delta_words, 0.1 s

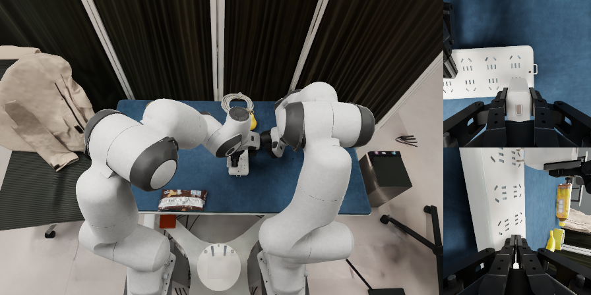R 106 1072 639, -84 53 10, -53 -85 6, 1. L 62 1030 530, 0 100 -1, -7 -1 -100, 27. Camera 1118, 1 87 50, 100 -1 0

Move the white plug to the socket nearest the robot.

R right 4 down 30 near 2 ccw 1 tipright 2 close 1 L right 3 down 3 away 2 tipaway 1 close 26
